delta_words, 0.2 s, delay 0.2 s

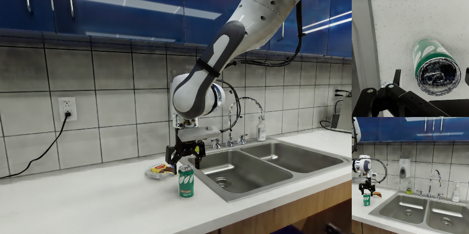R 29 285 614, 0 100 2, -91 1 -40, 88. Camera 373, 0 13 99, 100 3 0

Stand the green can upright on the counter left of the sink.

R up 77 near 4 tipnear 1
